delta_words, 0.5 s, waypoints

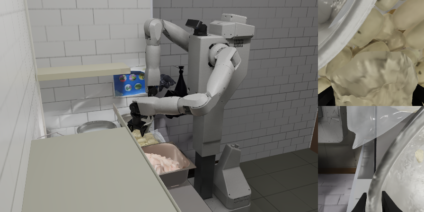R -52 787 1906, 0 100 1, -94 0 -35, 17. L -144 809 1683, 0 98 18, 87 9 -48, 79. Camera 913, 0 34 94, 100 0 0

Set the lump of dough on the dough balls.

R right 3 down 1 away 1 cw 1 tipright 1 close 8 L left 2 down 22 away 1 tipleft 1 close 2
